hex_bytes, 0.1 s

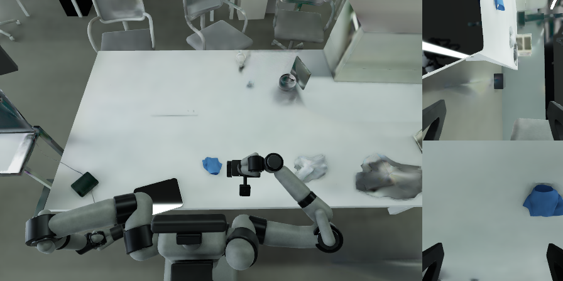R 144 962 442, 2 96 29, -100 1 1, 89. L -298 1125 269, 85 18 49, 22 -98 -2, 88. Camera 1193, 1 85 53, 100 -1 0

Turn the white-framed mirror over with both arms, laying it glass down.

8008008008008008000298077AB7EA7CB8B078E033
